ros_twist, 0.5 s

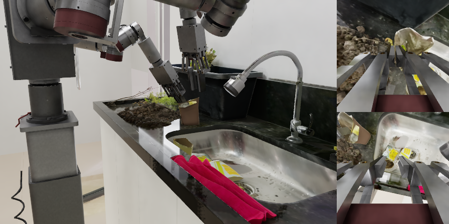R 403 -192 182, 20 6 -98, 24 -97 -1, 28. L 462 22 77, 55 3 -83, 33 -92 19, 3. Camera -83 -1011 326, 41 88 -24, 91 -42 0

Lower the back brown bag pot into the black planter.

right_twist: {linear: {x: 0.000, y: 0.000, z: 0.000}, angular: {x: 0.00, y: 0.00, z: 0.00}}
right_gripper: {position: 0.028}
left_twist: {linear: {x: -0.003, y: 0.000, z: 0.029}, angular: {x: 0.00, y: 0.00, z: 0.00}}
left_gripper: {position: 0.000}
